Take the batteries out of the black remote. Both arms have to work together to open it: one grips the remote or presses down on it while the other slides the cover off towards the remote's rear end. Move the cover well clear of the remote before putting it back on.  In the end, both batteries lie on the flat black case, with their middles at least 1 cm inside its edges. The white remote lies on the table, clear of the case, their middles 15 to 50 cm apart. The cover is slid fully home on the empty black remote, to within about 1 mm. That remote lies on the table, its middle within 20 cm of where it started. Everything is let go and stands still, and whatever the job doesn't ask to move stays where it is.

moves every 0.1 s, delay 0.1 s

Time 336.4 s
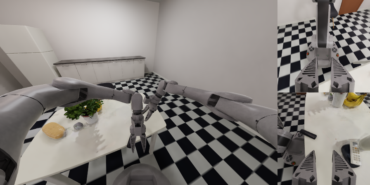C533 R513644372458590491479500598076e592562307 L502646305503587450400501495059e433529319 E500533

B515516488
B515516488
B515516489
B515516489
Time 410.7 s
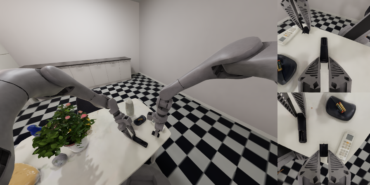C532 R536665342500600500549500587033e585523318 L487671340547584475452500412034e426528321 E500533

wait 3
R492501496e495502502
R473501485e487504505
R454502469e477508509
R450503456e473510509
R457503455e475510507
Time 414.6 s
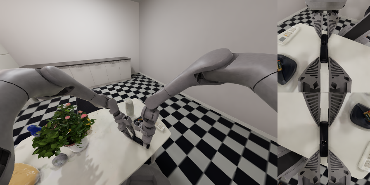C532 R513670324500600500549500587033e573530322 L487671340547584475452500412034e426528321 E500533

R498502503
R498501503
R498500503
R497500503
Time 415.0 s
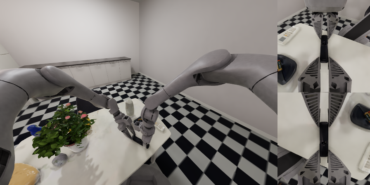C532 R512670325500600500549500587033e572531322 L487671340547584475452500412034e426528321 E500533

R497500503
R498500501
hold
hold
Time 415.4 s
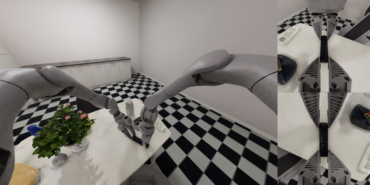C532 R512670325500600500549500587033e572531322 L487671340547584475452500412034e426528321 E500533

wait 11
R498500501
R497501502
R497501501
R498501501
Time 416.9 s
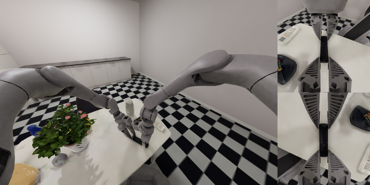C532 R511671326500600500549500587033e571531322 L487671340547584475452500412034e426528321 E500533

R497500501
R497500501
R496500501
R496500501
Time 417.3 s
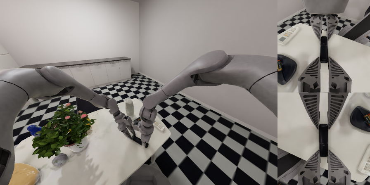C532 R511671326501600500548500588033e571531322 L487671340547584475452500412034e426528321 E500533

R496500501
R496499502
R498499501
R497500501 L499501499
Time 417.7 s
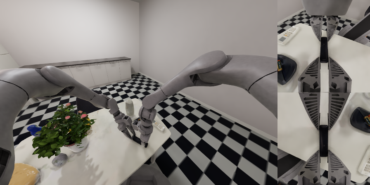C532 R510671327500600500548500588033e570532322 L487671340547584475452500412034e426528321 E500533

R496500502 L499501499
R496499502 L499501499
R495499502
R494499502 L499501499
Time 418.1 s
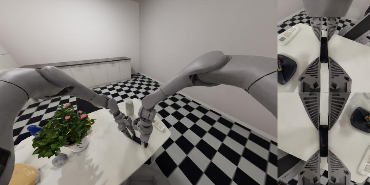C532 R510671327501600500548500588033e569532322 L487671340547584475452500412034e426528321 E500533

R494499503 L499501499
R494499502 L499501499
R494499502 L499501499
R494499502 L499501498
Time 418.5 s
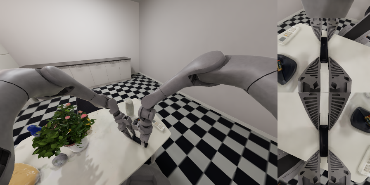C532 R510671327501600500548500588033e569532322 L487671340547584475452500412034e426528321 E500533

R494499502 L499501498
R494499502
R494499502
R495499502
R495499502
R494499502
R494499502
R495499502
R495499502
R494499502
R494499502500501501515 L499501498500500500517
R495499502500501501515 L499501498500500500517
R497500500500501501510 L499501498500500500513
hold
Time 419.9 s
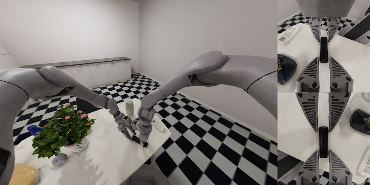C532 R508670328500600500548500588047e568532322 L487671340547584475453500412049e426528321 E500533

hold
hold
hold
R501495500 L497495502
R501490500 L494490503
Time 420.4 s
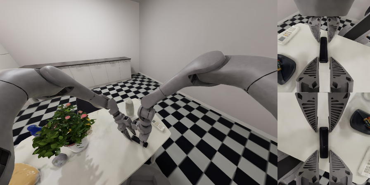C532 R508670327500600499549501587047e569531322 L486671340547584475453500412049e426527321 E500533

R500489502 L495489503
R500488502 L496488503
R501486501 L495487503
R501485501 L494486504
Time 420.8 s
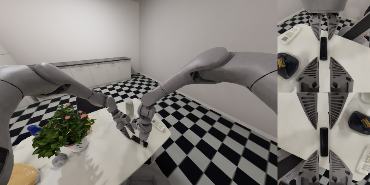C532 R508666327500600500549501587047e569528322 L483666341547585475452500412049e424524320 E500533

R501485502 L495486504
R501485502 L495486504
R501490501 L498490502
R501495501 L501495501
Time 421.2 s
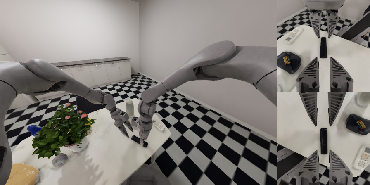C533 R508661327500600500549500587047e570525322 L481662343547585475452501412049e422522319 E500533

L502498499
L501499499
L502499499
L502499499
hold
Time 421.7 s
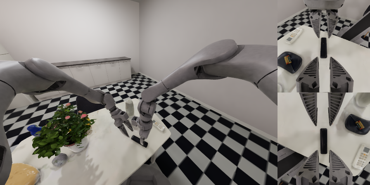C532 R508660327500600500549500587047e570525322 L481662343547585475453501412049e422521319 E500533

hold
hold
hold
hold
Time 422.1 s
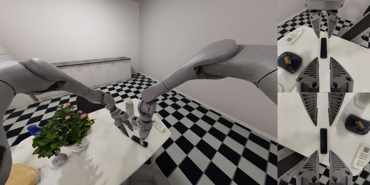C532 R508660327500600500549500587047e570525322 L481661343547584475452501412049e422521319 E500533

hold
hold
hold
hold
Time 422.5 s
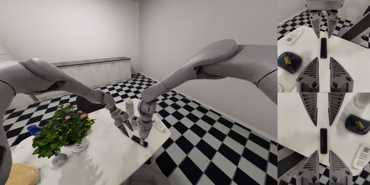C532 R508660327500600500549500587047e570525322 L481661343547584475452501412049e422521319 E500533

hold
hold
hold
hold
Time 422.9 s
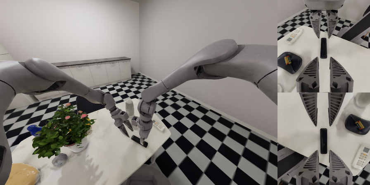C532 R508660327500600500549500587047e570525322 L481661343547584475452501412049e422521319 E500533

done
